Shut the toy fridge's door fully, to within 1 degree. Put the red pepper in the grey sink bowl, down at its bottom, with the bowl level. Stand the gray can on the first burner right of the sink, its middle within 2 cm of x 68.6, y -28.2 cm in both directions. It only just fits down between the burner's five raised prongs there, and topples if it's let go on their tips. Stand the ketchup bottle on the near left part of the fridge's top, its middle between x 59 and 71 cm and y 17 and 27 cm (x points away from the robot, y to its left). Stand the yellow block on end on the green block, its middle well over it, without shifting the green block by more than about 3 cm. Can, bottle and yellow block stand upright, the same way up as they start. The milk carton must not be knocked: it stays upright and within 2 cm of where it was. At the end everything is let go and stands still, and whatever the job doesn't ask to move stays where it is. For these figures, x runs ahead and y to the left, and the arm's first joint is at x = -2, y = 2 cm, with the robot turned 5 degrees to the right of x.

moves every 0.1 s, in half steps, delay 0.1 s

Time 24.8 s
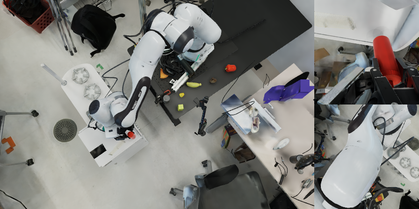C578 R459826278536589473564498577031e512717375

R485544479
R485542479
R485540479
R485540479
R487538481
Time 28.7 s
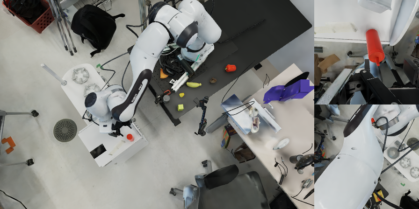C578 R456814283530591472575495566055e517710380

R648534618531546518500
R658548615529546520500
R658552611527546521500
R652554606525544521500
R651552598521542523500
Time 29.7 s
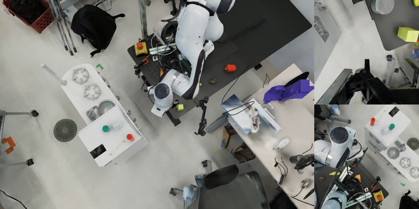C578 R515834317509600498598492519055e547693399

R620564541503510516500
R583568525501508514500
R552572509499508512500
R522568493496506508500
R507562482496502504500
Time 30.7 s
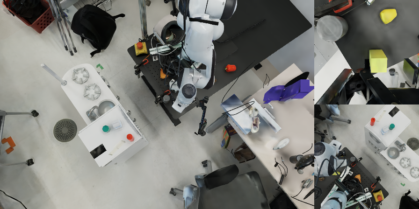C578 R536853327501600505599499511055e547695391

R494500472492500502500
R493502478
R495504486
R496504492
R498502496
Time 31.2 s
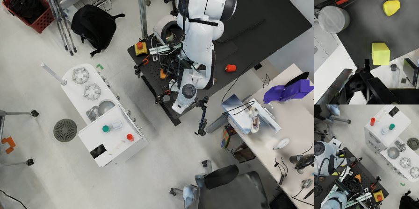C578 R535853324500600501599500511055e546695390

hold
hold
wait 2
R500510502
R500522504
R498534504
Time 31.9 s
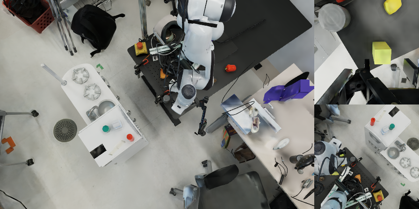C578 R535853323500600501599500511056e545696389

R498542506502502500500
R498546504
R502546500
R504544496
R506542496
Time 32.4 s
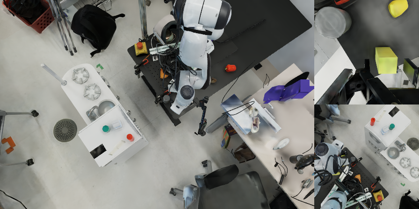C578 R534860325500600501599500511056e542699383

R506530496
R506518496
R504508496
R502502496
hold
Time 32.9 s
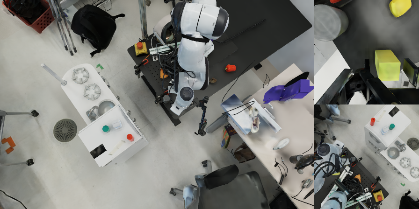C578 R534864324500600502599500511056e540702378

hold
hold
hold
hold
R500500502500502500460
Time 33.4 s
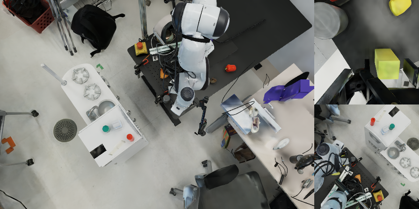C578 R534864324500600501599500511056e541702378

R500500502500502500460
R502500502500500500460
R502500502500500500460
R502500502500500500465
R502500502500500500470
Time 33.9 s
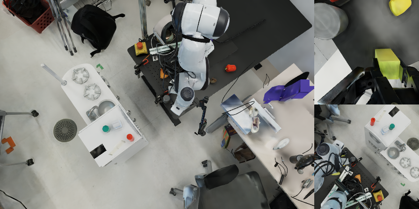C578 R534864324500600501599500510030e541702378

R502500502500500500470
R502500502500500500470
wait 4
R502482502
R500466502
R498434500
R490402501500504500490
R466368500500510504490
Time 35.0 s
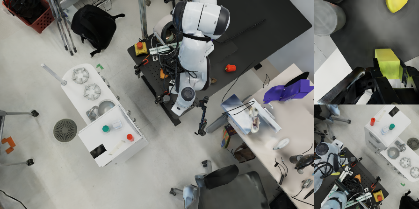C578 R535862322500600501600500509030e542700381

R444344501500514506490
R412338495498520506490
R392342490498526506490
R373356479500530504490
R361372470500534504490
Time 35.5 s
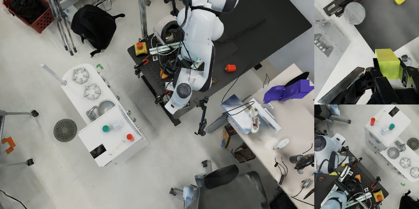C578 R523838319497600498600503496030e549693399

R354390462500536500490
R350402456502536500490
R346414454504534498490
R344422450504534498490
R339434445504532496490
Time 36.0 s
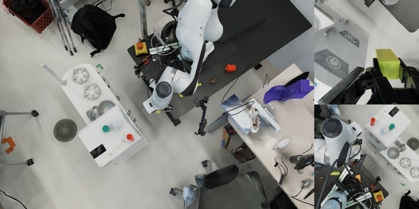C578 R496818312493600496596506473030e548692404

R335442443506532496490
R331448441506530494490
R329454439506528492490
R327460435506526492490
R325468434507524490490
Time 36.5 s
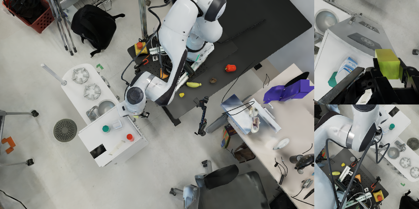C578 R466806304493600497589505455030e537696395

R325482432507524490490
R323494430505522488490
R337522433503520488490
R351546436503518486490
R385578446501514486490
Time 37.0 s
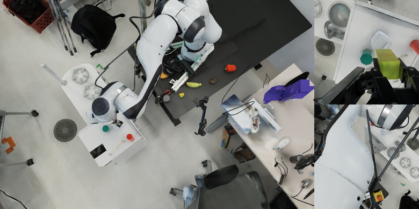C578 R435802295494600500581505442030e520708380

R412600453501510486490
R448600465501508486490
R471592476499506486490
R489568483499504488490
R495548490497502490490
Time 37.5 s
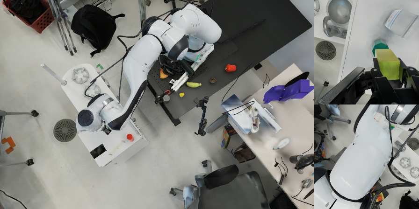C578 R422820289497600503578504438030e507725370

R497532490496502492490
R496524492494502494490
R496520492494500496490
R498518492494500496490
R498514494494500496490
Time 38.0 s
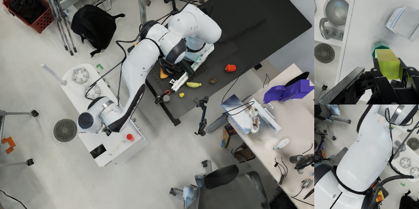C578 R421826289499600503578503437030e505729368

R500510496494500494490
R500506496496500494490
R500504496496500494490
R500504496496500494490
R500504496496500494490
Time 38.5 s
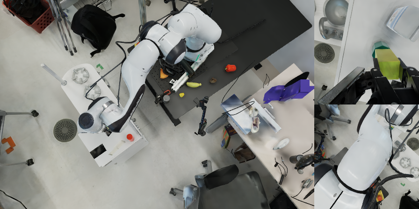C578 R421827288499600503578503437030e505729368

R500504496496500496490
hold
hold
hold
hold
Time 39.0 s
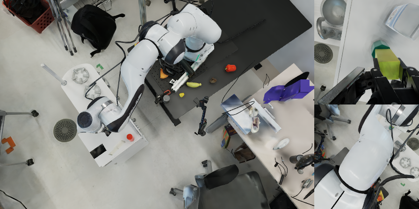C578 R421827288500600501577501436030e504730368

hold
hold
hold
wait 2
R502500502500500498540
R502500502500500498540
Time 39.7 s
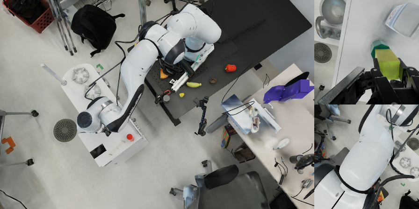C578 R421827288500600501578500437030e504730368

R502500502500500498540
R500498502500500500538
R498496502500500500530
R498494500500500500521
R498496500500500500513
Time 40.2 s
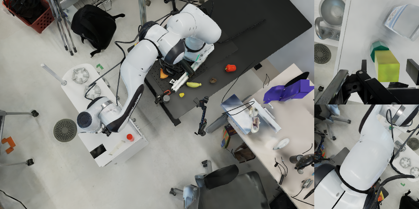C578 R421828288501600501578500437068e504730368

R500496500
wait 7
R500480502
R500460500
R514438509
R529420520502500498500
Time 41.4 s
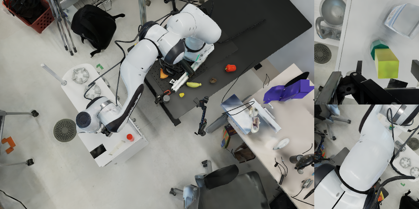C578 R421825288501600501578500437076e504729369

R572426544502496494500
R611438566504494492500
R647464590505492490500
R673482605507492490500
R684496614507490490500
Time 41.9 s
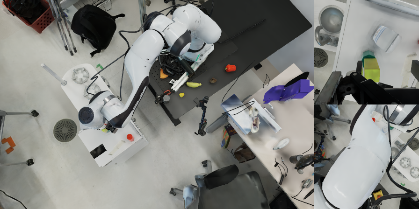C578 R433815293506600503580497439076e511718374

R684504614504488494500
R682512612502488496500
R680516610500486498500
R678520608500484498500
R675520606500484500500
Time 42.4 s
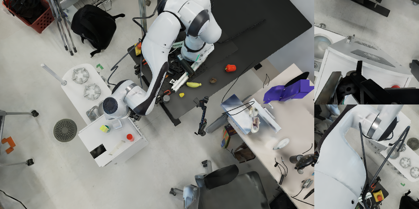C578 R465816309515598510584493446076e526702387

R673520601500482500500
R669520599500480502500
R667520597498476502500
R663522595498474504500
R661522593498472504500
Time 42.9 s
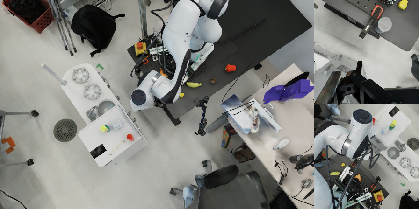C578 R497821325519597517590490458076e542694399

R657522591498468506500
R655524589496464506500
R654524586496460506500
R652524586494454508500
R648524584494448508500
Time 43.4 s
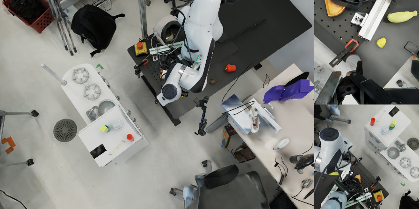C578 R529827341517595526597489480076e556691411

R646526584491440510500
R644526582491436510500
R640528578489428509500
R638528574487422509500
R636530571488416507500
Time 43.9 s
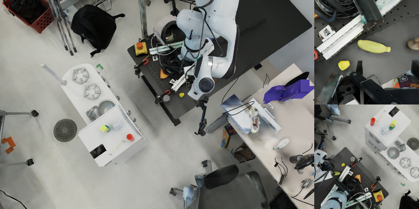C578 R561832357503594534597489520076e566692425

R637530567486414507500
R637532565486412505500
R639532562486410503500
R643534560486412503500
R649538560488416501500
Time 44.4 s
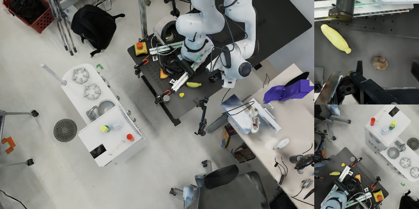C578 R588838372481594527571494570076e566693433

R659542561492424500500
R665542561494430498500
R659546559494442498500
R655550560496452496500
R621558551500468492500
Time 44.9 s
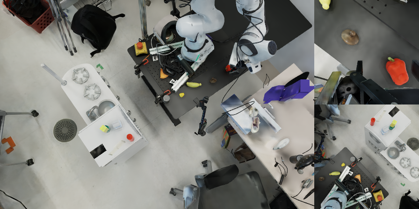C578 R613844384467594508528502596076e570693424

R594566541505482490500
R559566527509494488500
R535564518509502490500
R523546511507506490500
R522528509502506492500
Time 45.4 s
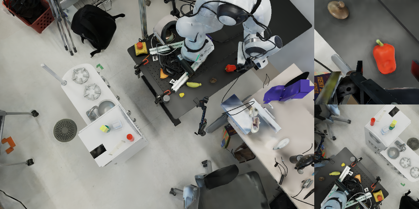C578 R623854390467594504515501599076e576696397

R524512505498504492500
R524504499494502492500
R522500495494500494500
R518500493494500494500
R514500493494502494500
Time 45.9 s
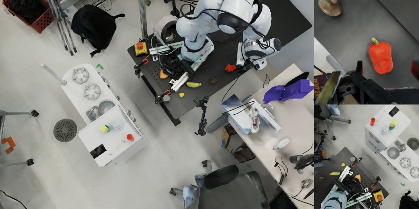C578 R624856391468594507517499599076e577698391

R508502494
R502500496
R498500498
R496500498
R494500498
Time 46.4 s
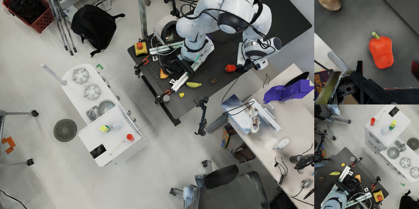C578 R626856390470595505518500598076e577698391

R494500498
R496498500
R496498500
R496498500
hold
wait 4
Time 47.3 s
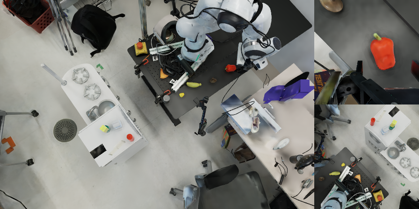C578 R626856390470595504517501598076e577698392

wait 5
R496510502
R492520502502498500500
R490530501
R488540503502496500500
R490544507
R489548511
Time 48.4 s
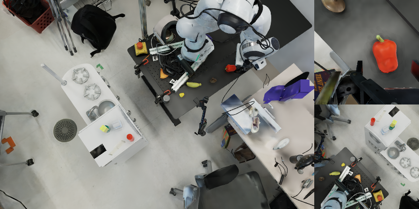C578 R624859389470595503515502599076e578699390

R491548512
R491550512
R491548510
R493546510
R498536508
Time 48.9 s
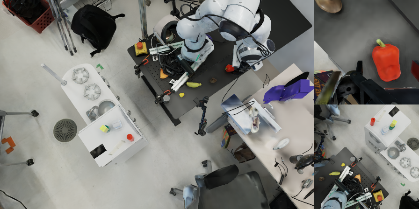C578 R622865390471596503515501599076e580702384

R502528504
R504520502
R506516498
R506516498
R504516498
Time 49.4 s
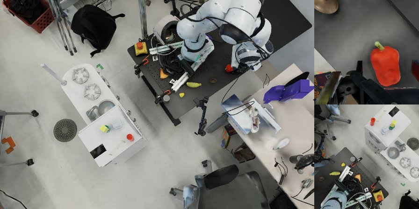C578 R621867391471596504515500599076e582704381

R504514500
R502512502
R502506502
hold
hold
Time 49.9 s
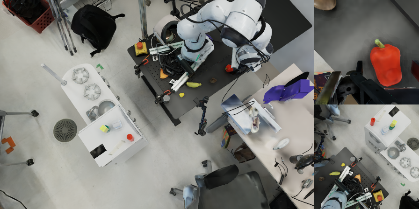C578 R622869391471595505516499599076e583706379

R496496498
R496496498
R496496498
R496496498
R496496496
R496496496
R496496496
R496496496
R496496496
R496496498
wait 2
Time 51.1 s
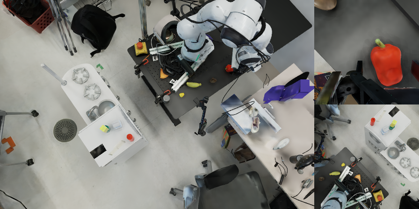C578 R622869391470595505516500599076e583706379

hold
R498500504
R498500504
hold
hold
hold
